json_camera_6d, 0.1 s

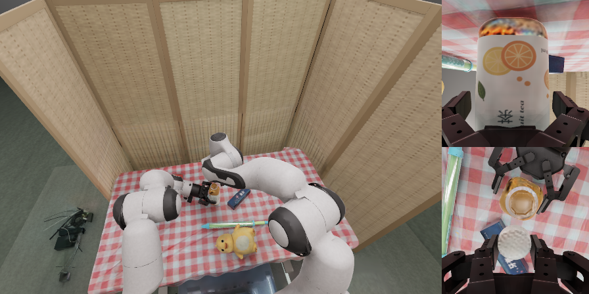R 1 183 1081, 4 69 72, -33 -67 67, 33. L -28 291 1184, 95 27 14, 11 -72 69, 85. Camera 1131, -1 -69 -72
{"right": {"position": [0.001, 0.183, 1.081], "rotation": [-0.944, 0.261, -0.202, -0.328, -0.670, 0.666], "gripper": 0.033}, "left": {"position": [-0.028, 0.291, 1.184], "rotation": [-0.286, 0.638, 0.715, 0.105, -0.721, 0.685], "gripper": 0.085}}

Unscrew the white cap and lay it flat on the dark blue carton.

{"right": {"position": [0.044, 0.179, 1.085], "rotation": [-0.941, 0.253, -0.223, -0.337, -0.676, 0.655], "gripper": 0.000}, "left": {"position": [-0.028, 0.284, 1.178], "rotation": [-0.281, 0.637, 0.718, 0.105, -0.723, 0.683], "gripper": 0.085}}
